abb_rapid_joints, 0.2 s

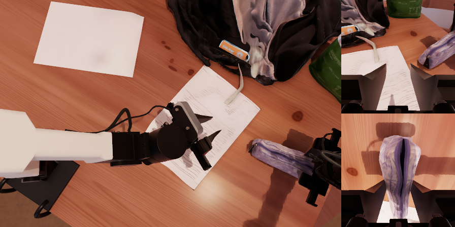R joints 6 104 77 -58 -5 89, 340 -248 87, 4 11 -99, -100 -8 -5, 40. L joints -53 93 42 21 -17 -21, 299 -13 119, 72 -49 -48, -50 -86 13, 35. Camera 147 11 753, 20 12 -97, 52 -86 0
T_ROB_R: MoveAbsJ [5.8,103.8,76.7,-58.4,-5.1,89.3], vmax, fine, tool0;
T_ROB_R: g_MoveTo 40.5;
T_ROB_L: MoveAbsJ [-52.5,93.3,42.4,21.3,-17.0,-20.7], vmax, fine, tool0;
T_ROB_L: g_MoveTo 35.5;

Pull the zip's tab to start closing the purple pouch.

T_ROB_R: MoveAbsJ [5.1,104.6,77.6,-58.1,-4.5,91.9], vmax, fine, tool0;
T_ROB_R: g_MoveTo 0.0;
T_ROB_L: MoveAbsJ [-54.2,99.7,46.9,23.6,-20.2,-22.9], vmax, fine, tool0;
T_ROB_L: g_MoveTo 28.4;
